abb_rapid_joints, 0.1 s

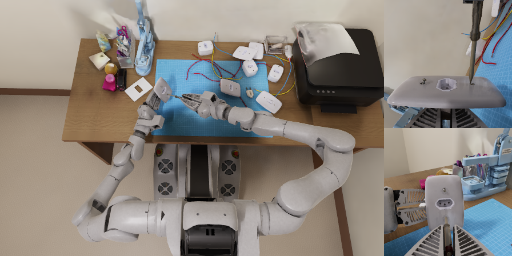R joints -12 -58 -107 -117 69 -1 -6, 537 80 132, 48 77 -42, 85 -53 -1, 12. L joints 99 43 20 -99 27 -5 20, 602 204 91, 95 -30 -1, -15 -44 -89, 12. Camera -15 55 1252, 34 -1 -94, 1 -100 2
T_ROB_R: MoveAbsJ [-12.2,-57.9,-106.9,-116.7,68.7,-0.9,-5.9], vmax, fine, tool0;
T_ROB_R: g_MoveTo 11.6;
T_ROB_L: MoveAbsJ [98.8,43.0,20.0,-98.5,27.4,-4.7,19.8], vmax, fine, tool0;
T_ROB_L: g_MoveTo 11.8;

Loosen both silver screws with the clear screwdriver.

T_ROB_R: g_MoveTo 0.0;
T_ROB_L: MoveAbsJ [99.0,43.3,19.8,-98.7,27.2,-4.7,19.7], vmax, fine, tool0;
T_ROB_L: g_MoveTo 0.0;
